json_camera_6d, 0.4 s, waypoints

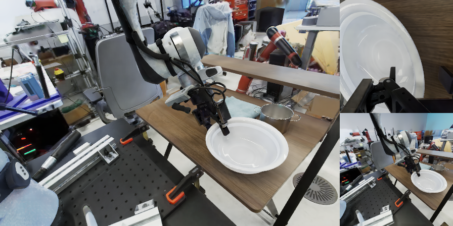R 158 65 556, 43 90 6, -40 13 91, 65. Camera 427, -14 -82 -55
{"arm": {"position": [0.158, 0.065, 0.556], "rotation": [-0.809, 0.414, -0.418, -0.404, 0.127, 0.906], "gripper": 0.065}}

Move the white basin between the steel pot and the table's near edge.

{"arm": {"position": [0.143, 0.022, 0.546], "rotation": [-0.809, 0.409, -0.422, -0.404, 0.133, 0.905], "gripper": 0.064}}
